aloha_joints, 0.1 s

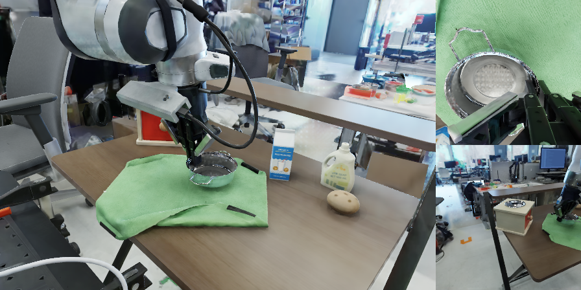R joints 4 34 2 -123 -6 168 4, 599 66 36, 17 2 -99, -12 99 0, 9. Camera 245 -346 311, 65 64 -41, 71 -70 4
[0.065, 0.597, 0.030, -2.145, -0.100, 2.927, 0.069, 0.10]

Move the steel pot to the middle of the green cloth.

[0.065, 0.611, 0.030, -2.130, -0.101, 2.926, 0.068, 0.00]
